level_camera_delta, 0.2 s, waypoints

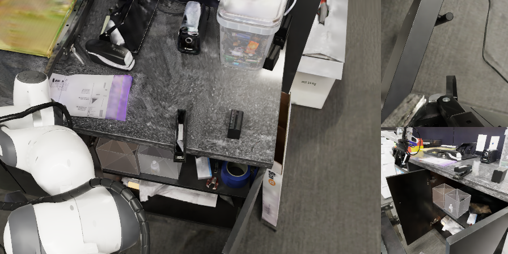R -448 1132 554, -23 94 -26, -96 -26 -10, 54. Camera 1139, 1 85 53, 100 -1 0

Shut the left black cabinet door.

R520558494501501499447
